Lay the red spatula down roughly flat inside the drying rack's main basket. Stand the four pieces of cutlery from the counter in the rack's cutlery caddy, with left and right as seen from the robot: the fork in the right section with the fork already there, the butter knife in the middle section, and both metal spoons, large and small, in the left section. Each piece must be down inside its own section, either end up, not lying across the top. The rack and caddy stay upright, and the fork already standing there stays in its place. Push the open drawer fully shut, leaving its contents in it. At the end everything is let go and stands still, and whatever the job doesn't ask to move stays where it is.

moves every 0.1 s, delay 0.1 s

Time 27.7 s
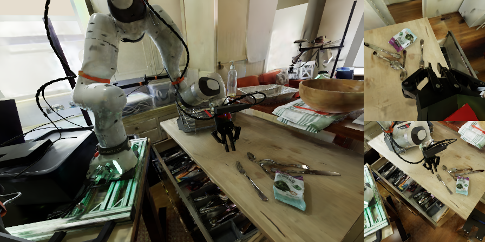C526 R546603365511582444402501481024e456467405

R531535475500498501506
R527532479501498501505
R521525487
R518523490501497501506
R516521492501497501505
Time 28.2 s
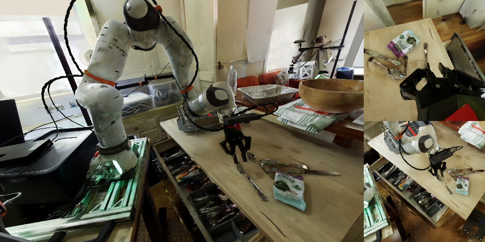C526 R553611356511581442402500482033e466475408

R515521493502498501505
R514521493502498501500
R513520493502498501500
R512520493502498501500
R512520494502498501500
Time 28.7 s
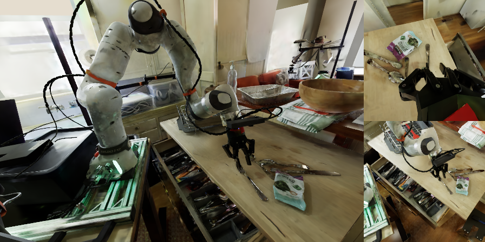C526 R556614353511581442402500481038e469478408

R512520494503498501500
R510518496503498501500
R509516497503498501500
R507515499502498501500
R507514501502498501500
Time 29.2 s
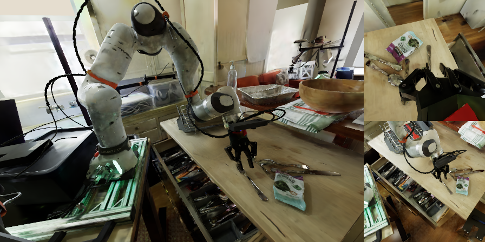C526 R557615352511581442402501482038e471480408

R506514501502498501500
R506514501502498501500
R505512499
R504509498
R503504499
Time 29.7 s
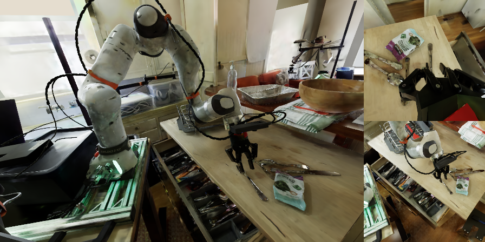C526 R558618352512581443402500480038e473482408

hold
R500498502
R499498502
R498498501
R498498501
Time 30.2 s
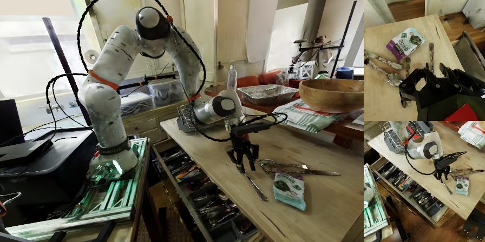C526 R559619352512582443402500480038e474483408

R498498501
R498498501
R498498501
R498498501
R498498501
R498498501
R497499501
R497499500
R497500500
R497500500
R498500500
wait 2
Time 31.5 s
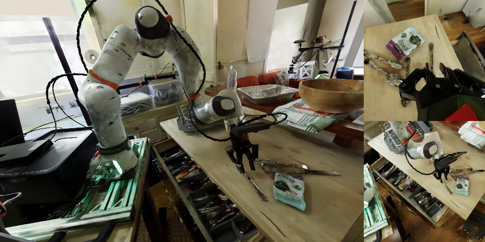C526 R559619352512582444402500480038e474483408

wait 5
R500502499
R501505499
R502508498
R503509498
R503512498
R503514497
R503515497
R504517497
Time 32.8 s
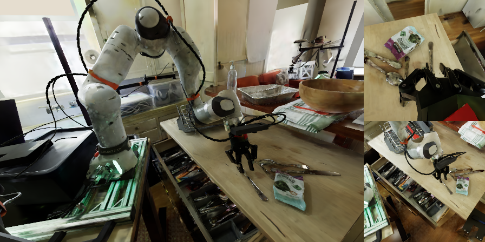C526 R558620352511582444402499479038e474483408

R506518497
R507518497
R509518497
R510518497
R511518497
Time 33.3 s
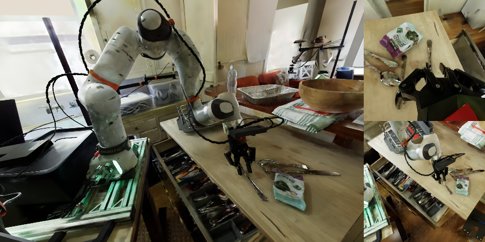C526 R557623352510582443402498479038e475485409

R511519497
R512519497
R512519497
R512519497
R511520497
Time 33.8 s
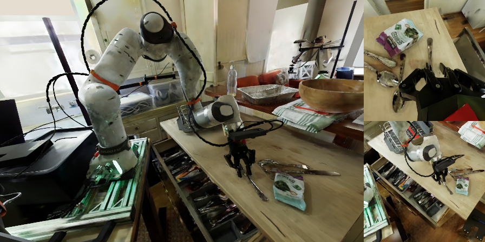C526 R557626352510582443402497479038e476487409

R511519497
R511517497
R500500500500500500500
R500500500
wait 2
R500501500500500499500
R500502500501501498500
R500502500501501498481
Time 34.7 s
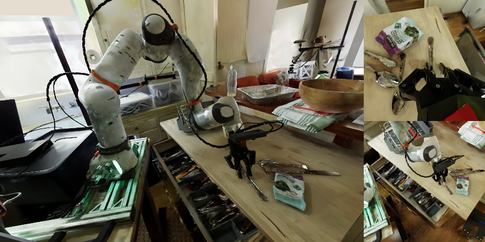C526 R557627352510582443402498479038e477488409

R500502500501501498481
R500502500501501498472
R500502500501501498482
R500502500501501498483
R500501499501500498491
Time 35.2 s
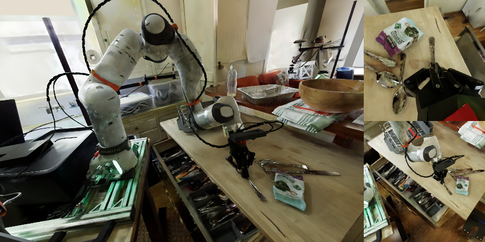C526 R557627352510582443402498480009e477488409

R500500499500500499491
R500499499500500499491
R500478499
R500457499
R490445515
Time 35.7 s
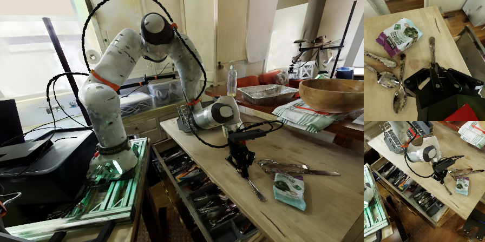C526 R557627352511582444402500480009e477487409

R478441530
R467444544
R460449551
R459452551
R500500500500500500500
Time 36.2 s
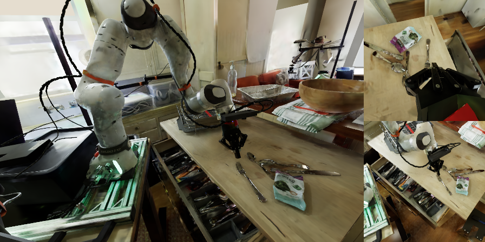C526 R551608365513582444402501479000e463473409

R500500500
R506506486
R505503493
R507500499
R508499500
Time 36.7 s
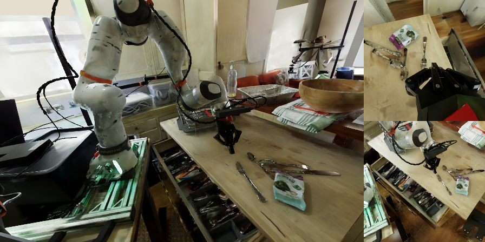C526 R547606367512582445402501480000e458469408

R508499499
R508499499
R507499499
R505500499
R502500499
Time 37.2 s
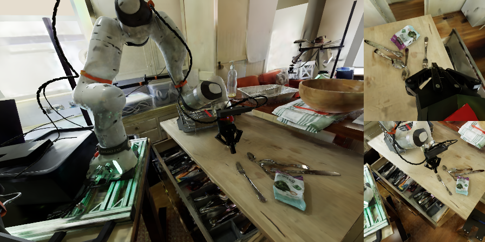C526 R549606367513582444402502479000e459470408

hold
hold
hold
hold
R502502495500500500514
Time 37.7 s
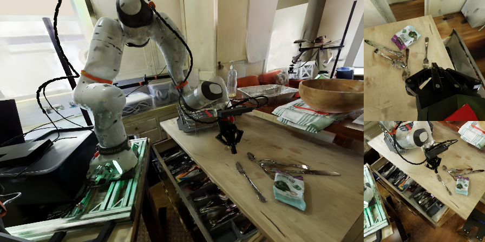C526 R549607367513582444402501479000e459471409

R505506490500500501505
R511514482500501501514
R518521474500501500505
R522527469499501500519
R524531468499501501510
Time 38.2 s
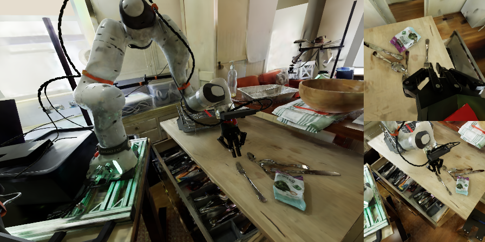C526 R552609362512582444402501480016e463473409

R523532470499501501519
R522530475500501501511
R518525482500501500509
R514523488
R510521493
